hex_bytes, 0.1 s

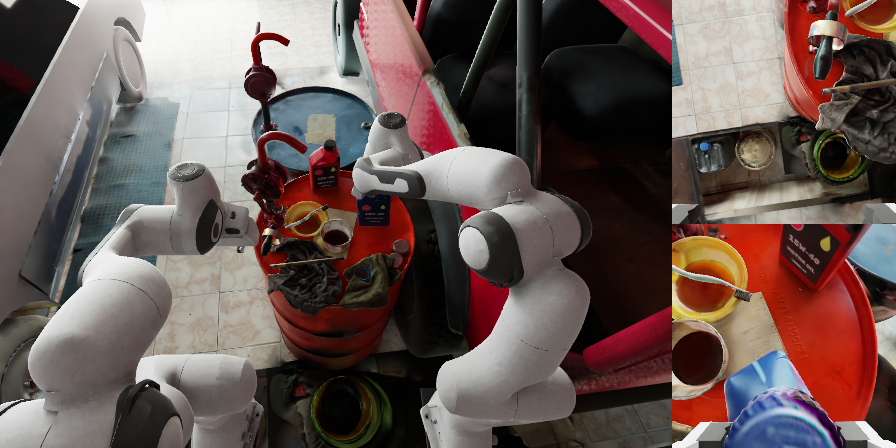R 125 864 757, -7 99 15, 56 -9 82, 47. L -275 805 476, 0 100 -1, 100 0 0, 78. Camera 1101, 1 82 57, 100 -2 0

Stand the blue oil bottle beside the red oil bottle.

8BC86A84183D82E792F79800800800800800800000
